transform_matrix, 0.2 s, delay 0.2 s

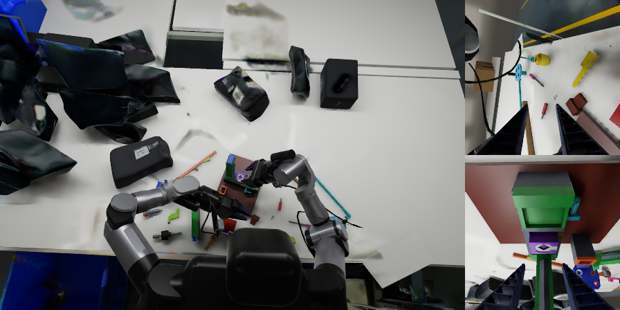R 445 -13 110, 15 48 -87, -95 30 -1, 51. L 263 -27 116, -32 -86 -41, -19 48 -86, 41. Camera 55 48 1298, 38 0 -93, 4 -100 2
right matrix: -0.254 -0.955 0.153 0.445 -0.828 0.297 0.475 -0.013 -0.499 -0.006 -0.866 0.110; gripper: 0.051
left matrix: -0.929 -0.191 -0.316 0.263 0.192 0.482 -0.855 -0.027 0.316 -0.855 -0.411 0.116; gripper: 0.041

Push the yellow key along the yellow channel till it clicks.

right matrix: -0.253 -0.955 0.153 0.445 -0.830 0.295 0.474 -0.013 -0.498 -0.008 -0.867 0.110; gripper: 0.050
left matrix: -0.897 0.074 -0.436 0.244 0.341 0.744 -0.575 -0.046 0.282 -0.664 -0.692 0.099; gripper: 0.040
